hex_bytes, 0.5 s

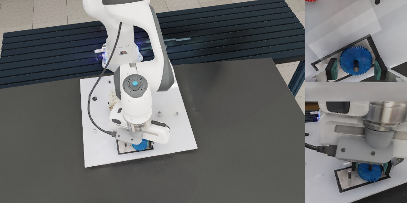R -53 967 563, 0 100 0, 95 0 -31, 57. Camera 985, -1 80 61, 100 1 0

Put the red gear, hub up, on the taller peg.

802800817800800800000
